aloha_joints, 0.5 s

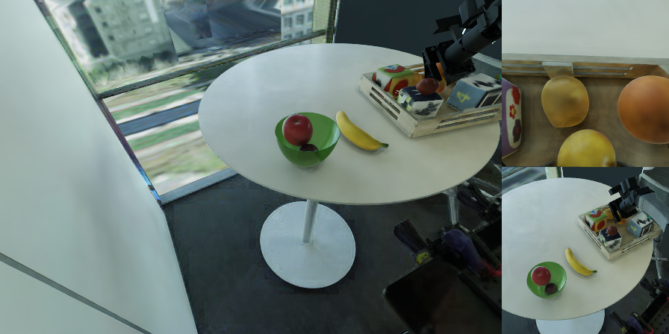R joints -24 150 143 -49 -3 -10, 551 -242 37, 54 -18 -82, -25 -97 5, 64. Camera 146 542 457, 66 -24 -72, -43 -90 -9
[-0.417, 2.610, 2.499, -0.852, -0.054, -0.169, 0.86]

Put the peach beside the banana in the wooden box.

[-0.417, 2.599, 2.500, -0.840, -0.053, -0.169, 0.88]
